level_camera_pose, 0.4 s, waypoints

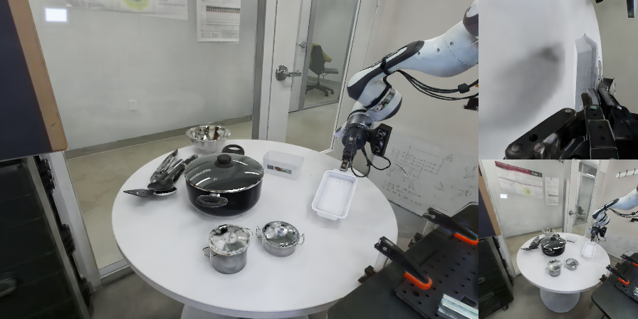R 341 402 755, -45 44 -78, -24 -90 -37, 2. Camera 518, 1 45 89, 100 -3 0
R585600439455544422476410463002

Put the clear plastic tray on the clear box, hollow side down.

R584595442440534428450413501000
